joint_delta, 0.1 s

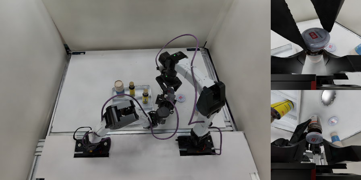R joints 27 103 96 -82 -2 2, 263 -164 162, -1 3 -100, 42 -91 -3, 62. L joints -75 127 64 60 -54 -2, 265 -158 91, 93 -36 -4, -36 -93 -3, 61. Camera -189 35 950, 51 1 -86, -2 -100 -2

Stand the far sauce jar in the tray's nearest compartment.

R503529545473504494459 L499501501512498500459
